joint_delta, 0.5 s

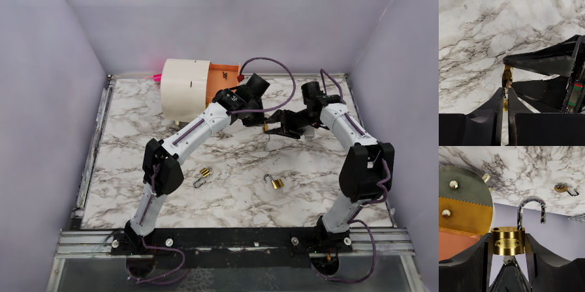R joints 7 101 82 -53 -32 99, 371 -140 159, 17 57 -80, -98 3 -19, 37. L joints -46 124 126 -51 -2 -49, 367 -105 199, 47 -44 -76, -8 -88 46, 6. Camera -154 49 962, 49 -1 -87, -1 -100 0

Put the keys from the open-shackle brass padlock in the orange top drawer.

R504501507493491497463 L506496535446504511494
